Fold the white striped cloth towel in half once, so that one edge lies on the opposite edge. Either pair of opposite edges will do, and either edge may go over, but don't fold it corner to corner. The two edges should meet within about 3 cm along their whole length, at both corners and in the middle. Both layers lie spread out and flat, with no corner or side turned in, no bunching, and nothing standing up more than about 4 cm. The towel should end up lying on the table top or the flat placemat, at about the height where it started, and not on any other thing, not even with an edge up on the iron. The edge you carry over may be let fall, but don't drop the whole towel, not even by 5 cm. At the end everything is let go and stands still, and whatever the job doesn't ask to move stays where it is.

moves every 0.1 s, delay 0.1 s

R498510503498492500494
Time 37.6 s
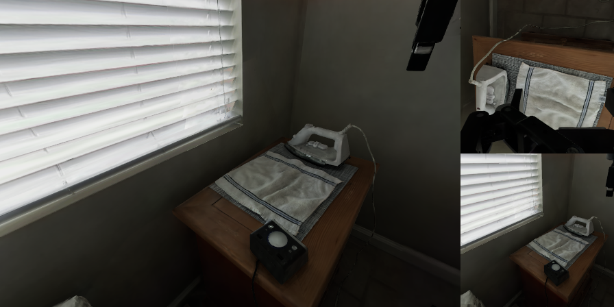C529 R576512341517597520444526421088e660405269

R497521506497484500494
R494534510496479500489
R493544514495477501493
R493541514496480500500
R492542516496481500494
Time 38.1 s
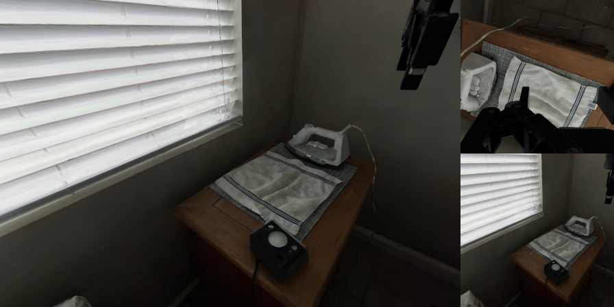C529 R575520343513597518459522411075e657405273

R491543517497481500494
R490544518497480500500
R490547519497480500493
R489548520497480500493
R489548521497480500500
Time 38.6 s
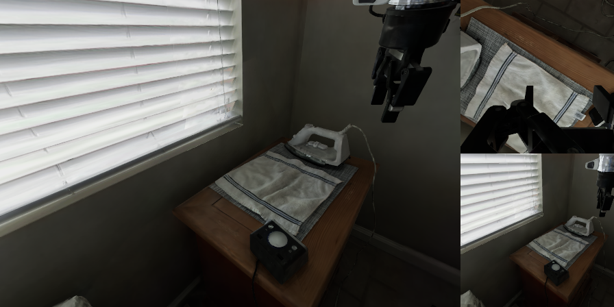C529 R572538348509598516483517403061e646405284

R489548522497480500494
R488548523497480500494
R488547525497481501500
R487547526497480501494
R487549527497480500493
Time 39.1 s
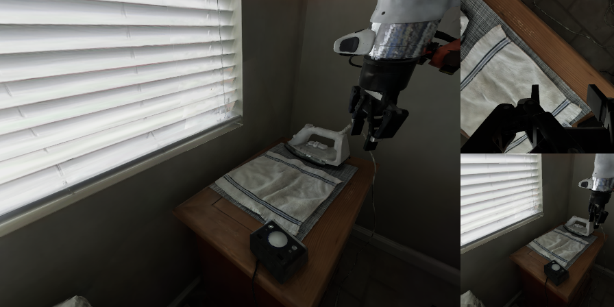C529 R570553352506599513503513401054e634407296

R487548526497480500495
R487550526497480500493
R487551525497480501494
R488551524497481501500
R488552522497480501494
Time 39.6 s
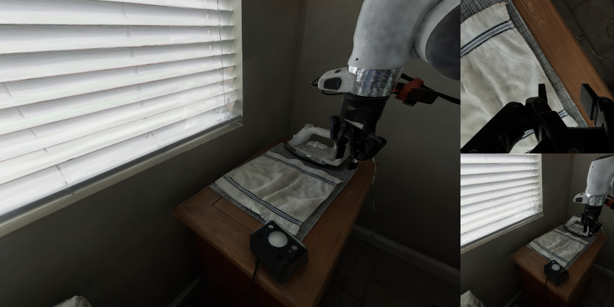C529 R568571358504600509529507404042e621416311

R488552520497480501493
R487551518497480502500
R487549516497481502500
R488545514497482502500
R489539512497483502500
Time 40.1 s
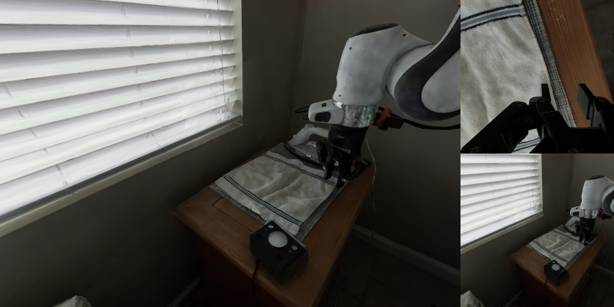C529 R566587361503600505548503412035e614427323

R490532511498486503500
R491522510499490503500
R492517509499490503500
R492514508499490503500
R492512507499490503500
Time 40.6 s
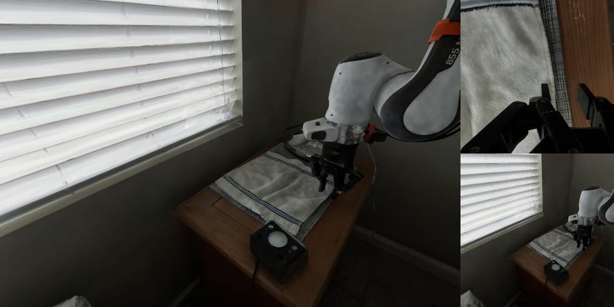C529 R565598362503600502560500420035e610436331

R493512507499491503500
R494512507499491502500
R494512507499491502500
R494512507499491502500
R494509506499493502500
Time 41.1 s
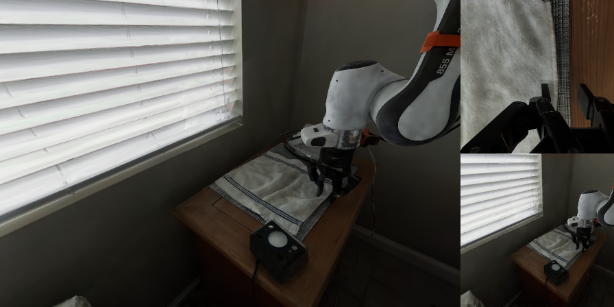C529 R565602363502600500568499426035e610439334

R495506506500495502500
R495503506500497502500
R495501506500498502500
R496500506500498502500
R496500506
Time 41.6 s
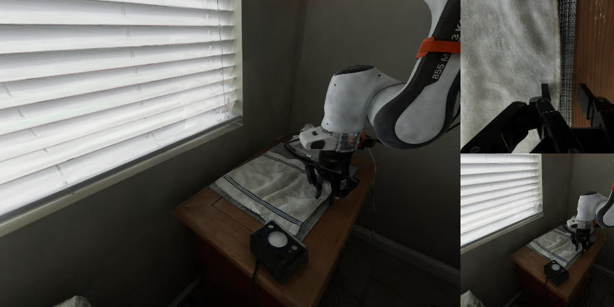C529 R564603363502600499570498428035e611440336

R497501505
R498501503
R499501501
hold
hold
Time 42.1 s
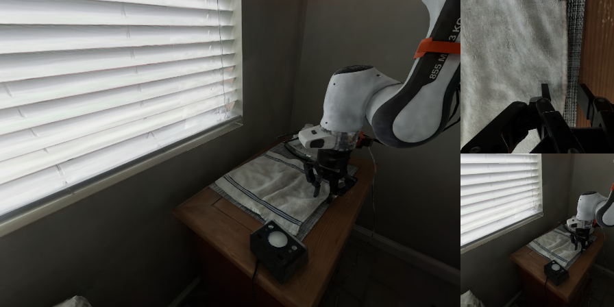C529 R564603364501600499571499429035e612441337

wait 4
R499504501
R498509502
R498513502
R499516502
R500514502
R500511503
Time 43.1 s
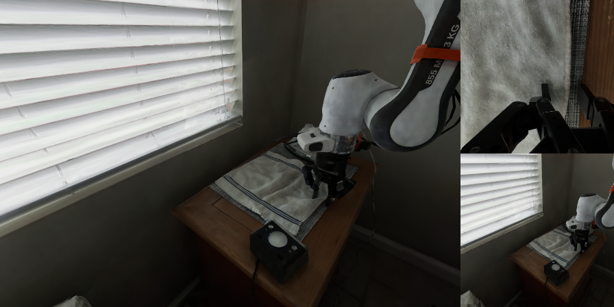C529 R563606364500600499571499429035e611443338

R500509503501500499465
R501509503501500499465
R502509502501500499469
R505510498500500498479
R503510500501501499489
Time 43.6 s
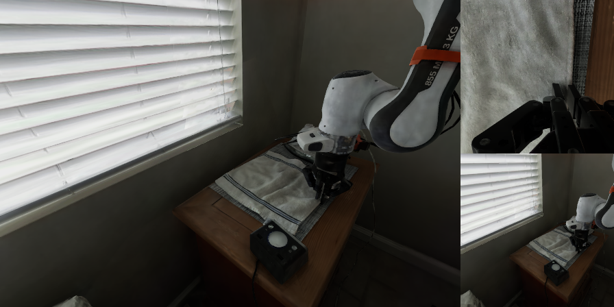C529 R562605365499600499571500430010e611443338

R502510501501501499492
R502510501501501499492
R502510501501501499492
R502510501
R502510501
R502510501
R502510501
R502500502
R501490503
R499478505
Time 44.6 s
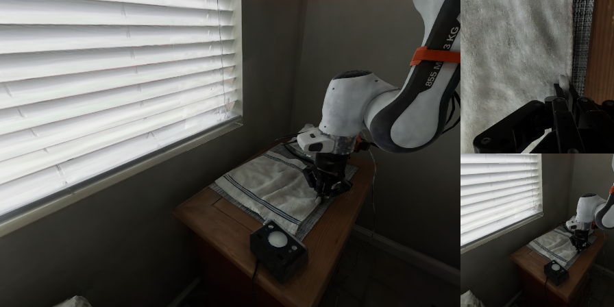C529 R562605365499600499571500430009e611443338

R497466507
R499468506
R503474503500501497492
R507483499499501496492
R509490495499501496492
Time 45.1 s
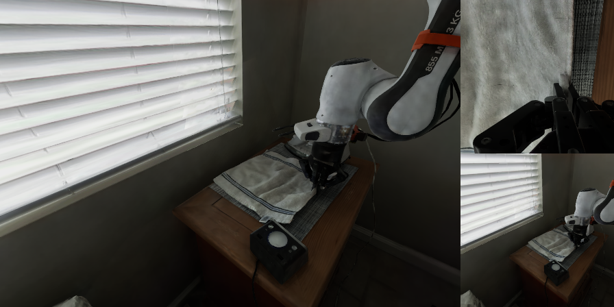C529 R559599368497600501571503430009e613440338

R509493494499501497492
R509493494499501497492
R508493495
R505493496
R503495498
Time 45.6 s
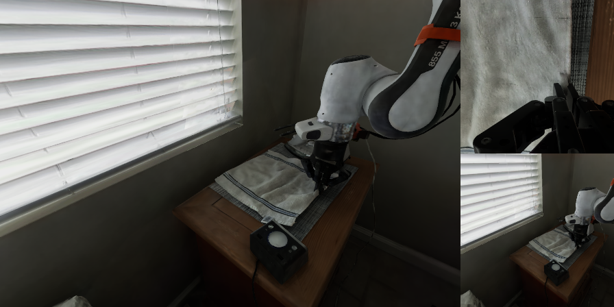C529 R561598367500600500571500429009e614438337

R501497499
hold
hold
R498502500
R498502500
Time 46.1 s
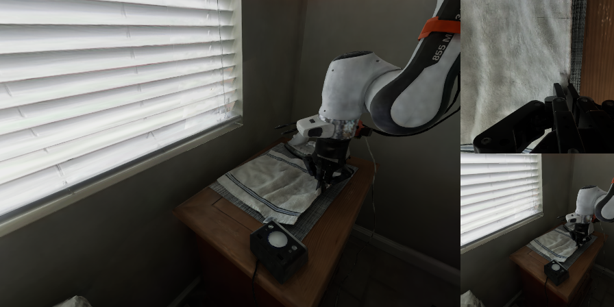C529 R562596366500600500570500429009e615437336

R498502500
R498502500
R498502500
R498502500
R499502501
R499502501
R499502501
R499502501
R496491505
R493479508
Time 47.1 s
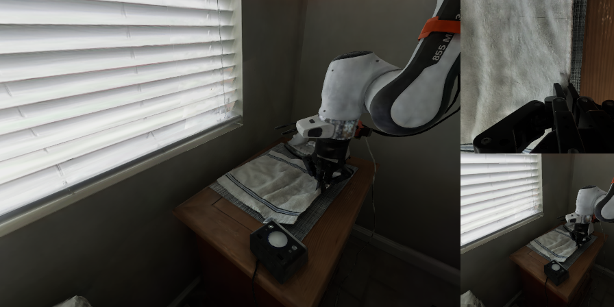C529 R562596366500600500570500429009e615436335

R485460516
R480444523
R475435532
R472434538
R471447538
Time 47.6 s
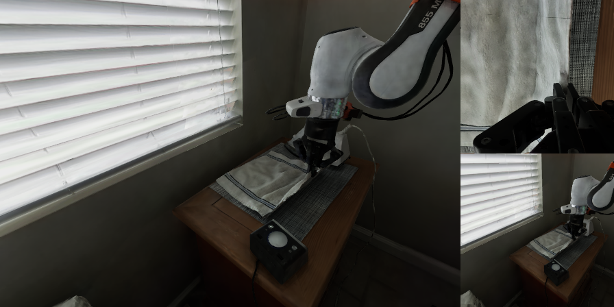C529 R554583372500600500570500429009e618432333

R471461537
R472472535
R471483536
R468491538
R465498540
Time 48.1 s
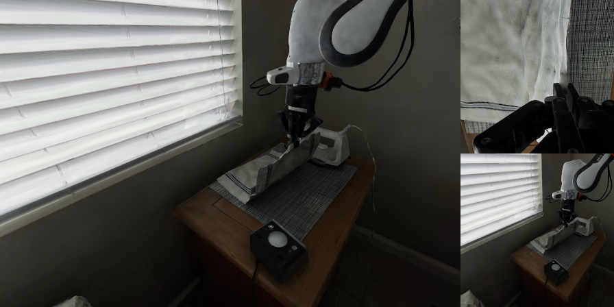C529 R542568385500600501571501429009e619431333

R463506541
R462512541
R461516542
R462521542
R463526543
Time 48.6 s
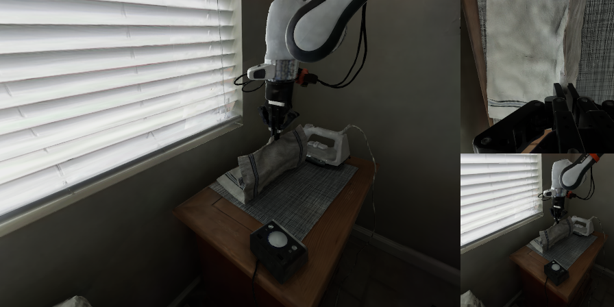C529 R529569397500600500571500429009e613442339

R465529543
R467534541
R469538540
R471540539
R474543537
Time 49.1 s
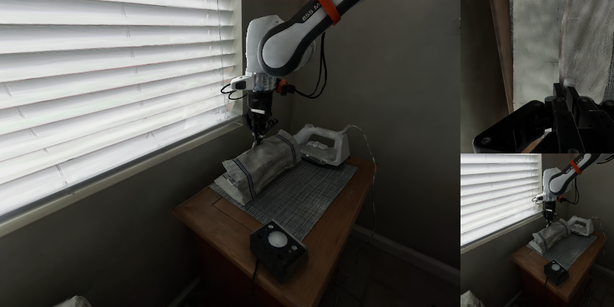C529 R518579407500600499571499429009e605460343

R476546536
R481539531
R485538528
R488536525
R491531522
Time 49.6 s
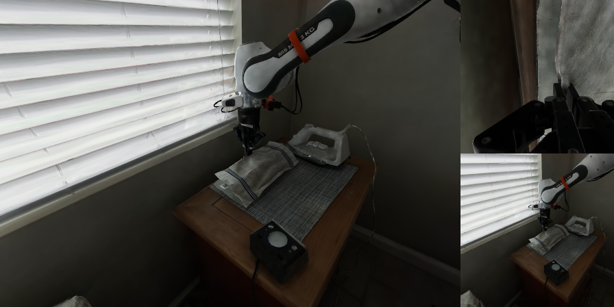C529 R512592412500600498571498430009e599481344

R493527520
R496519517
R498513516
R500507515503501501527e497542486
R502502514502501500527
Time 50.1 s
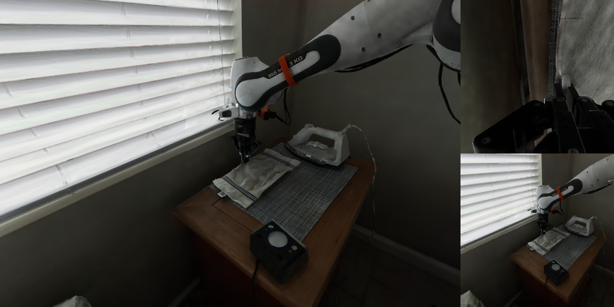C529 R509601415500600498571498430011e596499339

R504500513502501500525
R506500514503501499515
R507501513503501499506
R507501512503501499500
R505501510
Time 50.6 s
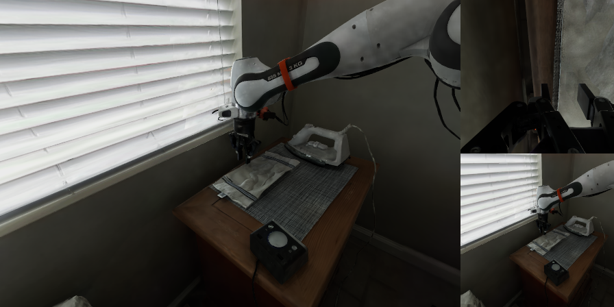C529 R509601416499600498571499430036e595505338

R503500507
R501499504
R500498501
R499498500
hold
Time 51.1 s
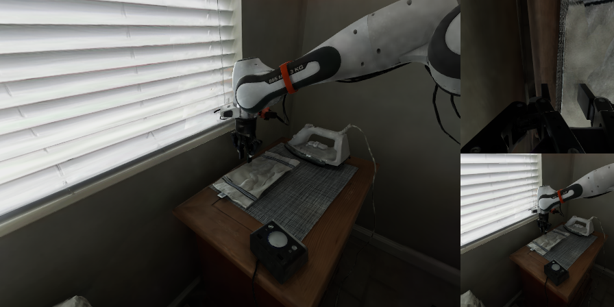C529 R510601418500600500571500429036e595507337

R500487499499500499517
R501474498499500499517
R504451496499500499531e507407522
R507432493500500500521e512381523
R516419487499501499531e520358522
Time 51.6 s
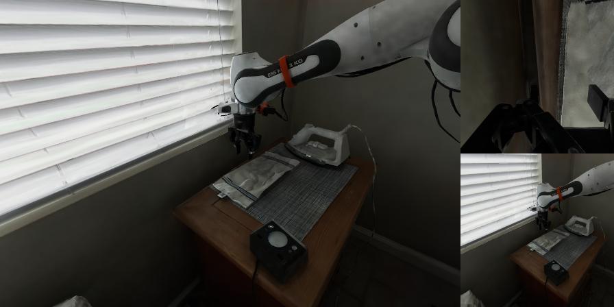C529 R506594418499600501572502431066e595499338

R525433487498503498521e521374518
R543437475495504496514e529374512
R553457461493503494500
R556470453493503494500
R549490454493503494500
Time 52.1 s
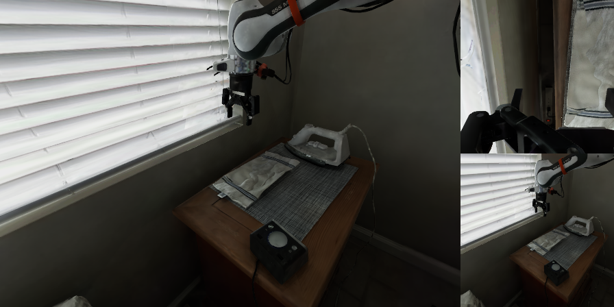C529 R506564421496600505572506431088e598473342

R538499464494503496500
R528501476496504499500
R520501486498504501500
R516500491498505501500
R514499493498505501500
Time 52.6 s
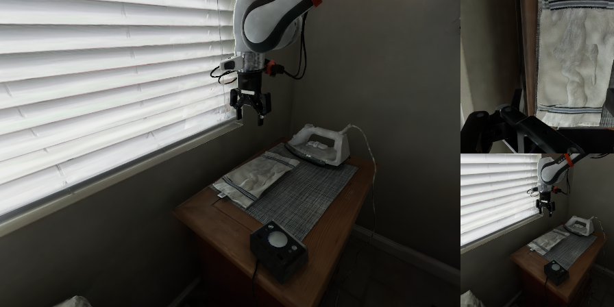C529 R513563413501600501573500432088e603458341

R514499493498504500500
R513504490
R510510487
R507515485498499498500
R503514489
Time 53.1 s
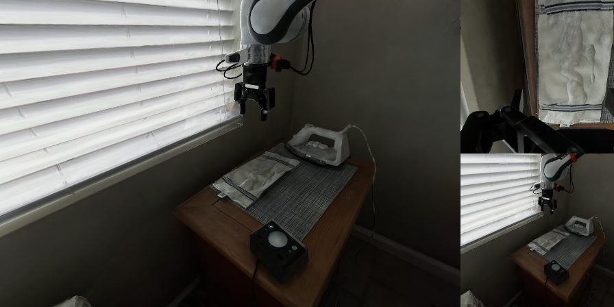C529 R516561412499600500570501429088e605454341

R501510494
R500503499
R498499502
R497498503
R497498503
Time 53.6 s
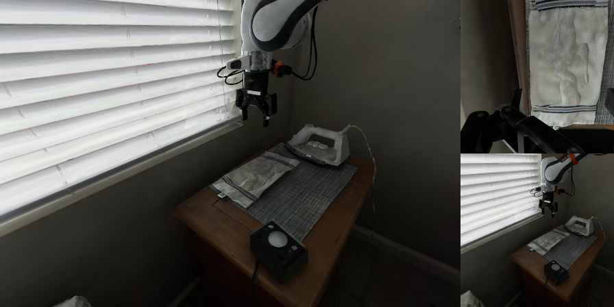C529 R517563410500600499570499429088e605454341

R498499503
R498499502
R498500502
R498500502
R499501501
hold
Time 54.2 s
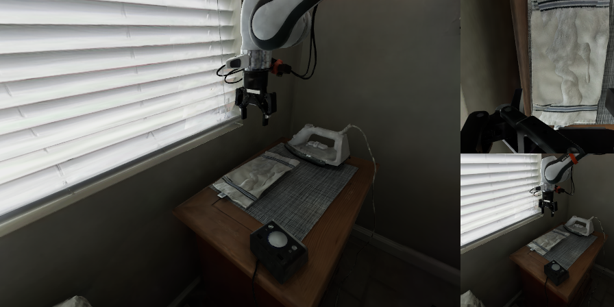C529 R517563411500600500571500429088e605454341

R500502501
R500502501
hold
hold
R500502500
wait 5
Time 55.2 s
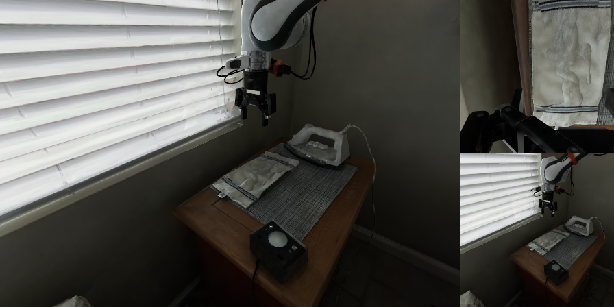C529 R517563411500600500571500429088e605454341

hold
hold
hold
hold
hold
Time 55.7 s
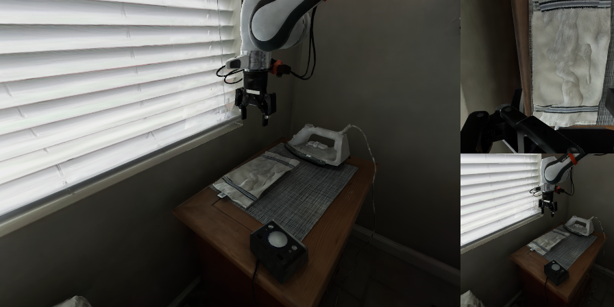C529 R517563411500600500571500429088e605454341

done
